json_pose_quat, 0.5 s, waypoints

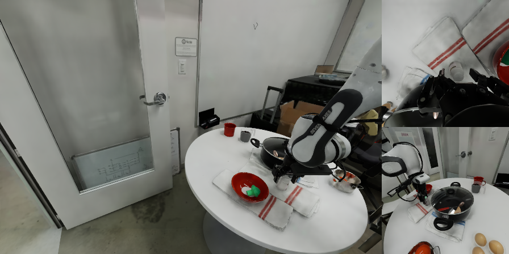R 497 55 45, -1 -1 -100, 59 81 -1, 75. Camera 344 731 605, 71 -53 -47, -59 -81 3
{"arm": {"position": [0.497, 0.055, 0.045], "rotation": [0.002, -0.311, -0.950, 0.004], "gripper": 0.075}}

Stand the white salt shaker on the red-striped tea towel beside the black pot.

{"arm": {"position": [0.496, 0.055, 0.049], "rotation": [0.003, -0.313, -0.950, 0.000]}}
